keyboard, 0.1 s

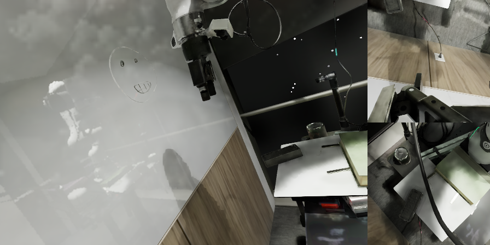R 55 64 522, -14 99 0, -34 -5 -94, 88. Camera 445, -9 18 98, 90 43 0

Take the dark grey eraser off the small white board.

> d6 f22 w9 k1 q1 l6
